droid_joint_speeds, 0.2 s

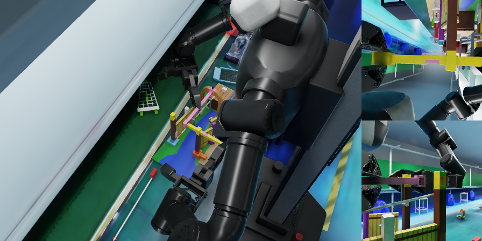R joints -53 -27 79 -66 -64 67 86, 239 -4 186, -64 76 1, 0 1 -100, 12. L joints 28 70 -23 -112 86 42 -56, 83 114 189, -12 -99 0, 1 0 100, 20. Camera -68 731 1265, 26 -50 -83, -89 -46 0

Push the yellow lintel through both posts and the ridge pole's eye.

[0.00, 0.00, 0.00, 0.00, 0.00, 0.00, 0.00, 1.00, -0.13, -0.06, -0.01, 0.05, 0.01, 0.11, 0.01, 0.91]
